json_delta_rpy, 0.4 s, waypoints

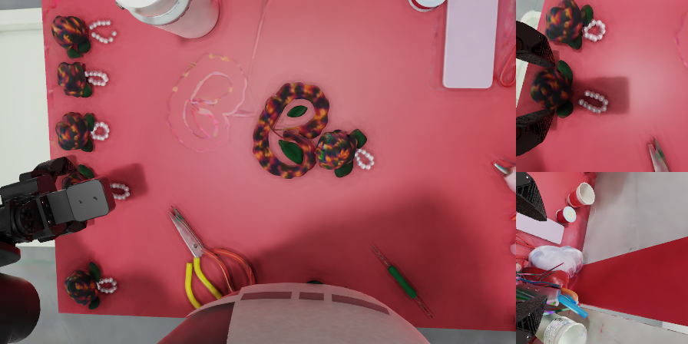R 264 -351 255, 79 18 -59, 23 -97 0, 92. L 122 364 18, 0 0 -100, -97 -24 0, 55. Camera 282 -24 870, -15 12 -98, -1 -99 -12

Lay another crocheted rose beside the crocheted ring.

{"left": {"position": {"x": 0.3, "y": -2.5, "z": 30.1}, "rotation": {"roll": 0.1, "pitch": -0.2, "yaw": -0.2}, "grip": 0.32}}
